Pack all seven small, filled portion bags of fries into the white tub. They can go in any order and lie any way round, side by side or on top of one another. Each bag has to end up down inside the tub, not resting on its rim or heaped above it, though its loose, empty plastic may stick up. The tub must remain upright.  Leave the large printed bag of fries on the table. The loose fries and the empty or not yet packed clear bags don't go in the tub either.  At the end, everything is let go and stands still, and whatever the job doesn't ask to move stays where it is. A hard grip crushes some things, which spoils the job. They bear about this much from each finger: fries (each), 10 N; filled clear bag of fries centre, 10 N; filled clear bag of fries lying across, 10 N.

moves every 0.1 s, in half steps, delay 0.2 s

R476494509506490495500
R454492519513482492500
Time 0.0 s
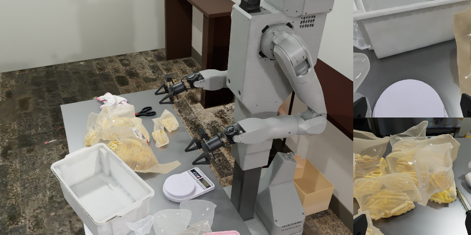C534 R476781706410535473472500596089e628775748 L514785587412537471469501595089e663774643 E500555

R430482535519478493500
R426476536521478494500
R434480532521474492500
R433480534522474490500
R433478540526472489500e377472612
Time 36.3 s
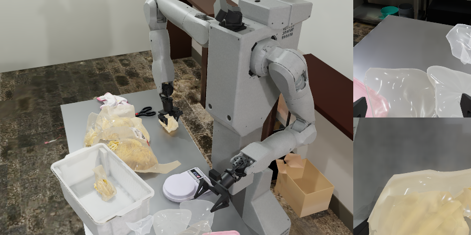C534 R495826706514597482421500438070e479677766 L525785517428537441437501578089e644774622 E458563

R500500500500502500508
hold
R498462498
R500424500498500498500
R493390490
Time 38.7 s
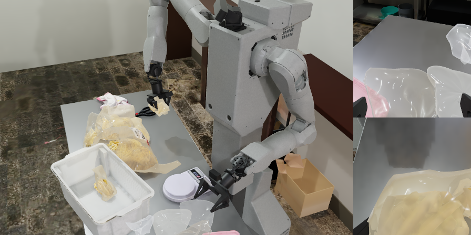C534 R483786685520595475421501438070e485651766 L525785517428537441437501578089e644774622 E458563

R459472442
R460480438496500498500
R458482436
R456486436e469550490
R456488436496500498500e469554488
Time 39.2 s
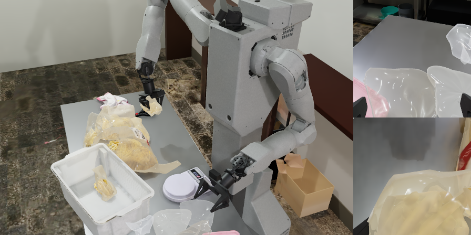C534 R473778672521594474421501438070e482656765 L525785517428537441437501578089e644774622 E458563

R460498438496500498500
R465506444498502498500
R460500434496500502500
R456496430494500504500
R456500434494500504500
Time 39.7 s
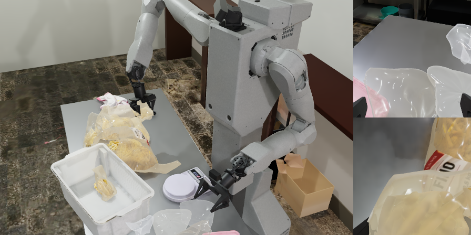C534 R463776657522593472421500439070e475670763 L525785517428537441437501578089e644774622 E458563

R458502434494500504500
R456500432494500504500
R456498430494500504500
R456498430494500504500
R454498431494502506500
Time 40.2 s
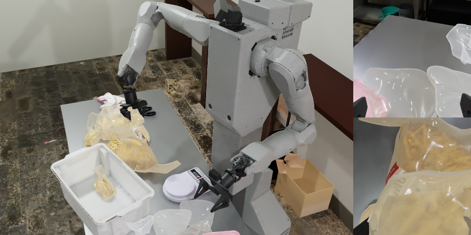C534 R452776642519593469421495438070e470688757 L525785517428537441437501578089e644774622 E458563

R454498431494502506500
R456496432494500506500
R456496430494500506500
R454494431494502506500e485572449
R454494429494502506500e485570445
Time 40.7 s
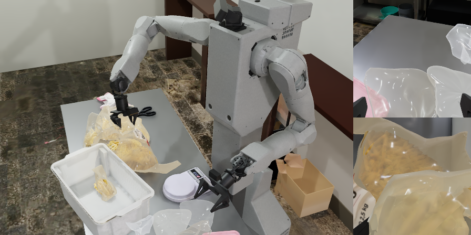C534 R442777628514593466422490439070e465705748 L525785517428537441437501578089e644774622 E458563

R458500430494500506500
R464506436498500504500
R458496430496502506500
R452488429494502508500
R454490431496500508500
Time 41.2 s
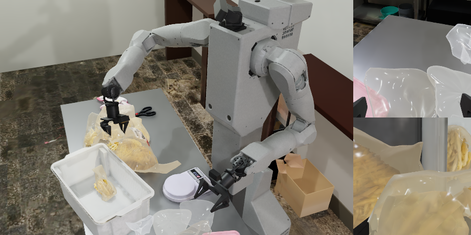C534 R431778613510593463422484439070e461719735 L525785517428537441437501578089e644774622 E458563

R456494432498500506500
R456496430496502506500
R456496428496502506500
R456498432498502506500
R458504430498500506500
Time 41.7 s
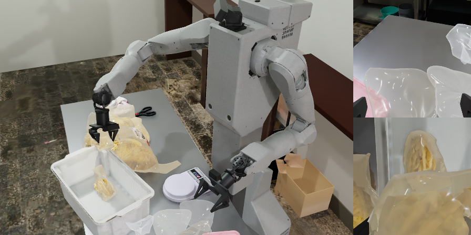C534 R420778598504592462422478441070e456727720 L525785517428537441437501578089e644774622 E458563

R460510430498500506500e492532422
R462520434500500506500e496532422
R470530436
R475536439502500502500
R475542443
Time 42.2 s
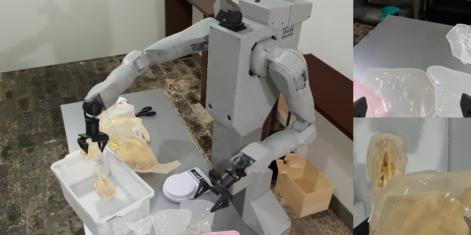C534 R409781583499592462423475442070e454733704 L525785517428537441437501578089e644774622 E458563

R477548449502502504500
R481554455
R488560463502500502500
R492564466504500502500
R494566470
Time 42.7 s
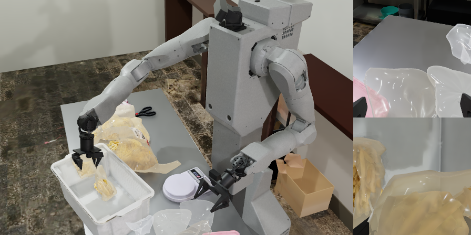C534 R404794573497593464423475442070e455738689 L525785517428537441437501578089e644774622 E458563

R498564470502502502500
R501540482
R501536486
R499538486
R495542490
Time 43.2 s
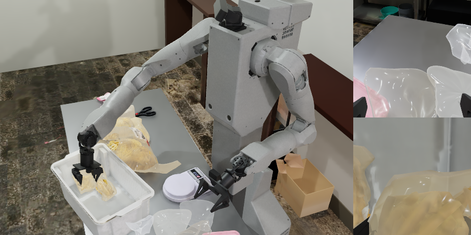C534 R403809567496594466423476442070e457743680 L525785517428537441437501578089e644774622 E458563

R501530490
R505524488
R503522490
R502520494
R500518496
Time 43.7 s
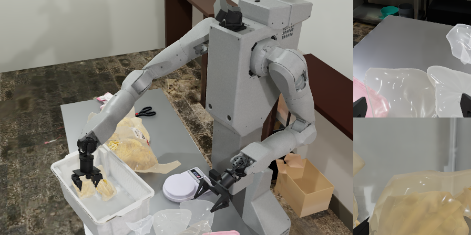C534 R402816565495594466422475442070e459744676 L525785517428537441437501578089e644774622 E458563

R500518494
R502518494
R502516494
R502512494
R502506496
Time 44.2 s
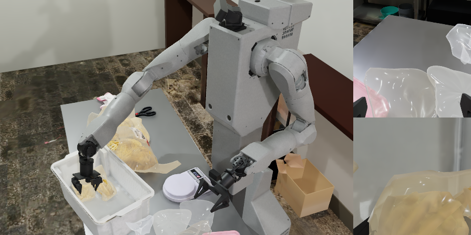C534 R401820565495594466422475442070e460745673 L525785517428537441437501578089e644774622 E458563

R502504498
hold
hold
hold
R502500498500498502514
R502500498500498502514
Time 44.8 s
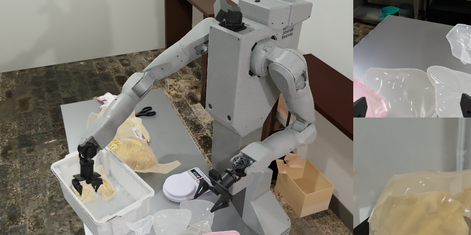C534 R402821564495594466422475442070e460746673 L525785517428537441437501578089e644774622 E458563

R502500500500500500509
hold
hold
hold
R503466510498500498500
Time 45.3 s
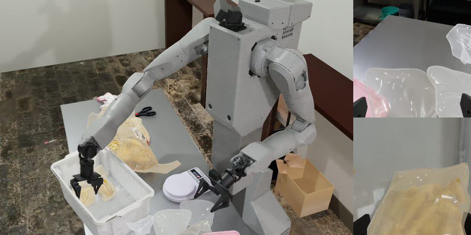C534 R402821564495594466423475442083e460746673 L525785517428537441437501578089e644774622 E458563

R503430518
R501396524494498498500
R482382541494500498500
R481380551494500496500
R487384553492500496500
R491406557494500498500
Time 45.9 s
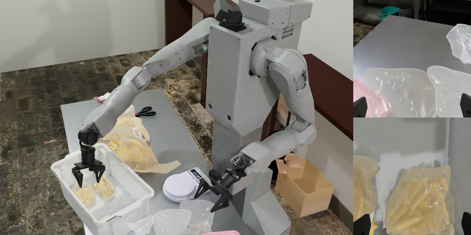C534 R405799568500592462424475440083e457741684 L525785517428537441437501578089e644774623 E458563

R490430563496500498500
R490454569
R492468573500500496500
R490476575
R488478575498500498500e510486564
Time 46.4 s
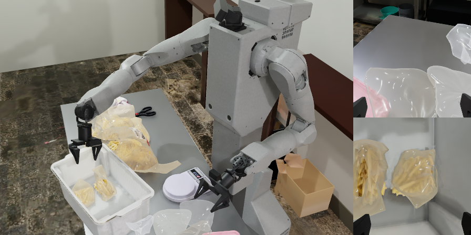C534 R404782579502590457423474441083e454734698 L525785517428537441437501578089e644774622 E458563

R486486579e512486565
R491498581
R491510583
R489508581500500498500
R484504579
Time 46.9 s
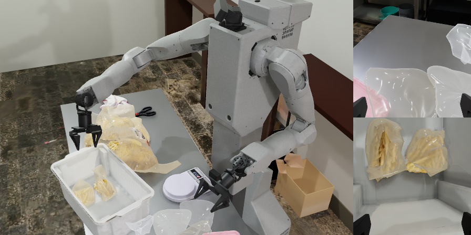C534 R402778596503590456423474441083e455730713 L525785517428537441437501578089e644774622 E458563

R483506581
R485508581504508498500
R487508581506514496500
R487506581506518496500
R487506581508520496500
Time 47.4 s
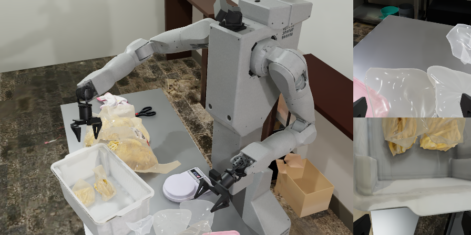C534 R399779613504590456422475443083e459725727 L525785517428537441437501578089e644774622 E458563

R487508581510524493500
R486508579508524494500
R486506579508526494500
R487508583510526491500
R487506581510528491500e516474537
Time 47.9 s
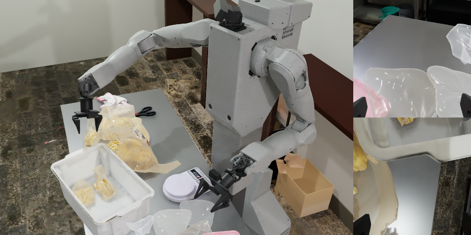C534 R396781631501592460411482458083e462718737 L525785517428537441437501578089e644774622 E458563

R486506579510528491500
R489512581510526491500
R493516583509526489500
R489514583510524491500
R483510581510522493500
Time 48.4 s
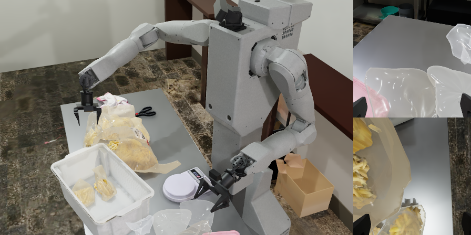C534 R394782648500594465403492478083e465711746 L525785517428537441437501578089e644774622 E458563

R482516579510520495500
R484524577510520495500
R488536569508514496500
R490544563508508498500
R492528537504504498500
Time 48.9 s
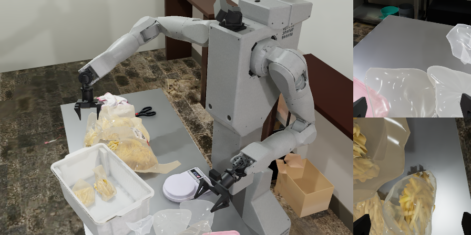C534 R391787665500596472400498495083e467705751 L525785517428537441437501578089e644774622 E458563

R497534522
R495538514502502500500
R493540514
R500530504
R502526500
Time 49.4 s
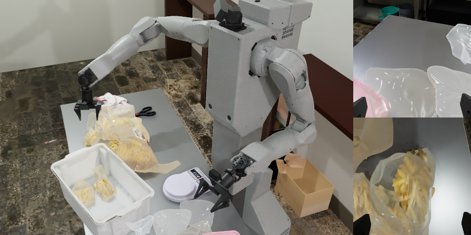C534 R388794673499597475400499498083e468706752 L525785517428537441437501578089e644774622 E458563

R498522498
R496522500
R498518496
R498516498
R498514496
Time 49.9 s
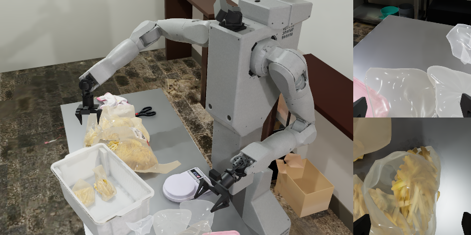C534 R389801674500597475400500498083e468710750 L525785517428537441437501578089e644774622 E458563

R496512496
R496512496
R496506498
R496500500
R496498500
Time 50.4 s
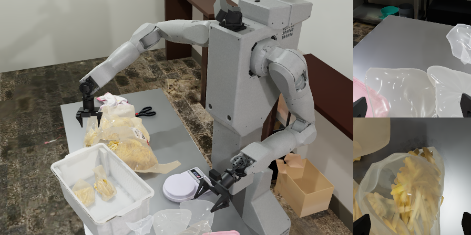C534 R389805673501597476400500499083e469713749 L525785517428537441437501578089e644774622 E458563

R496496500
R496496500
R496498500
R496498500
hold
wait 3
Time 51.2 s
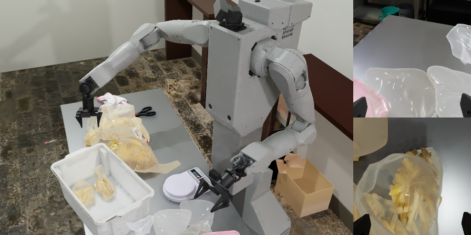C534 R389804673500597475400500499083e469714748 L525785517428537441437501578089e644774622 E458563

R500522494
R497544488
R501560482
R507564476500498496500
R505540482
R499528484
R499526486
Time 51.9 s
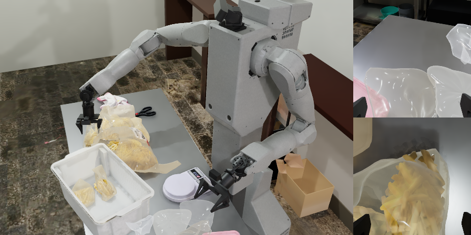C534 R388816671500597477400500498083e469721744 L525785517428537441437501578089e644774622 E458563

R497528490
R502526492
R505524488
R505520490
R502516492
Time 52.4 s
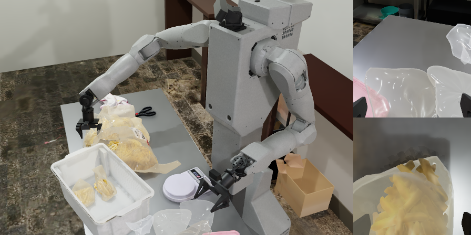C534 R388821670501597476400500498083e469726740 L525785517428537441437501578089e644774622 E458563

R498514494
R500516494
R502516494
R504510494
R502502496
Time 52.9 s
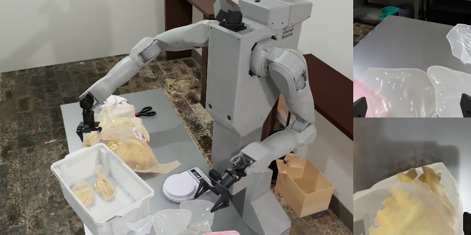C534 R388825669501597476400500498083e469728739 L525785517428537441437501578089e644774622 E458563

hold
hold
R500500498500500500495
R500500498500500500495
R500500498500500500495
R502500498500500500495
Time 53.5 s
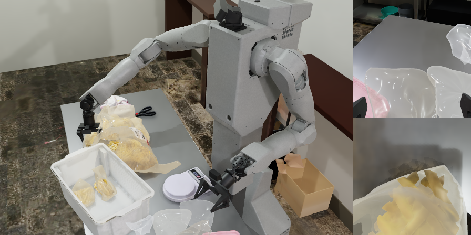C534 R388826668501597476400500498080e469729738 L525785517428537441437501578089e644774622 E458563

R502500498500500500495
R500502500500500500495
R502502500500500500495
R500500500500500500495
R500500500500500500495
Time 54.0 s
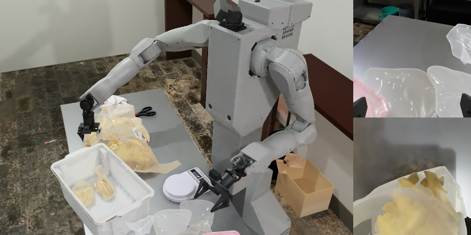C534 R388826668501597476400500498070e469729738 L525785517428537441437501578089e644774622 E458563

R500500502500500500495
R500500502500500500495
R500500502500500500495
R500500500500500500508
hold
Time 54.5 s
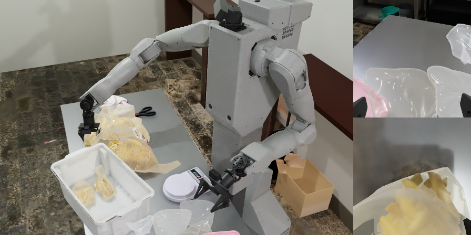C534 R388826668501597476400500498067e469729738 L525785517428537441437501578089e644774622 E458563

R500462500
R500426500
R499394488500496502500
R487376489500494506500
R492382458498490508500
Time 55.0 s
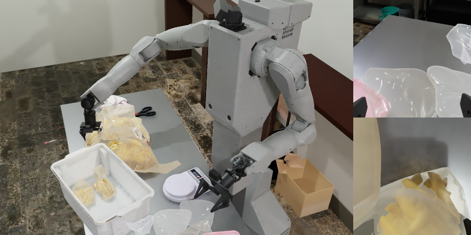C534 R391817666502597476400502496067e468725740 L525785517428537441437501578089e644774622 E458563

R502396432498484508500
R505404418498482508500
R511408407496480508500
R505442442496486506500
R499474474498494502500
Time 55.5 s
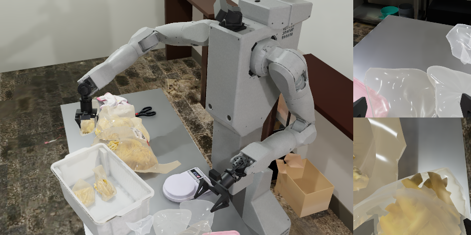C534 R390794655499597476401495486067e465716743 L525785517428537441437501578089e643774622 E458563

hold
R500502502
R502498498
R500496498
R500496498
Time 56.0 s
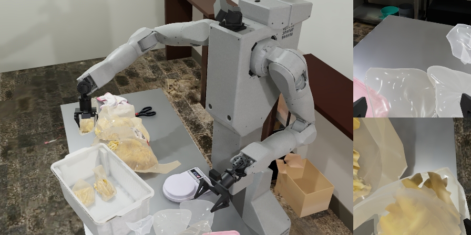C534 R391790650499597476402494482067e463716741 L525785517428537441437501578089e644774622 E458563

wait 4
R501478478498494504500
R506460458498490506500
R507450440496486506500
R508454435496484506500
R508462435496484506500
R514468433496484506500
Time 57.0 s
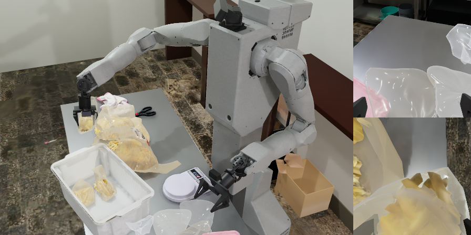C534 R391782642497597475404490475067e462716738 L525785517428537441437501578089e644774622 E458563

R514472429496484506500
R514474427496484506500
R514480425496484506500
R516482423496484506500
R518488423496484504500
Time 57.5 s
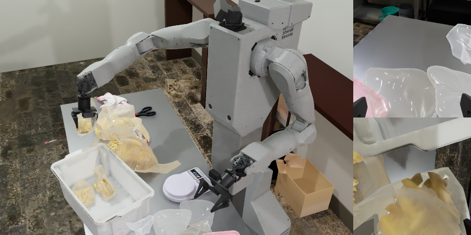C534 R394775627495596472408485463067e458720731 L525785517428537441437501578089e644774622 E458563

R518492423496484504500
R518496423496486506500
R518500425496486506500
R518500425496486504500
R516500425496488502500
